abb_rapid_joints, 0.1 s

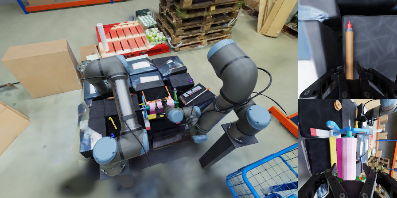R joints -2 -125 -135 -8 45 -3, 340 10 207, 72 3 -69, 69 0 72, 87. L joints -85 -153 -88 -28 91 95, 682 332 10, 0 0 -100, -100 -1 0, 40. Camera -264 245 1146, 59 -12 -79, -22 -98 -1
T_ROB_R: MoveAbsJ [-2.3,-124.8,-134.9,-7.9,44.9,-3.5], vmax, fine, tool0;
T_ROB_R: g_MoveTo 87.4;
T_ROB_L: MoveAbsJ [-84.7,-153.4,-87.7,-28.1,91.3,94.6], vmax, fine, tool0;
T_ROB_L: g_MoveTo 39.9;

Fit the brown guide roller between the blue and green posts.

T_ROB_R: g_MoveTo 87.6;
T_ROB_L: MoveAbsJ [-84.7,-153.8,-87.2,-28.2,91.2,94.6], vmax, fine, tool0;
T_ROB_L: g_MoveTo 40.4;
